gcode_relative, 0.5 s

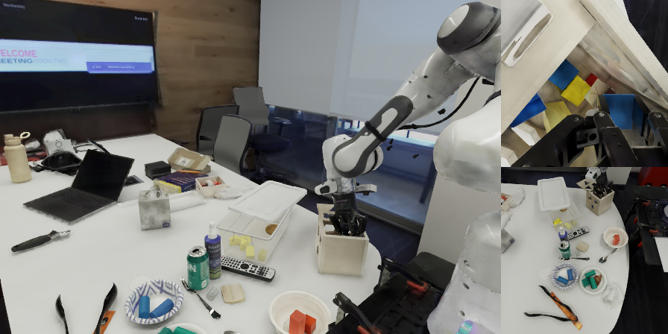R 377 -234 103, -36 5 -93, -93 6 37, 28. Camera -38 571 649, 71 -62 -33, -65 -76 2

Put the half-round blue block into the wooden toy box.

G91 G1 X0.0 Y-0.3 Z0.5 A0.2 B0.1 C-0.3 S43.3
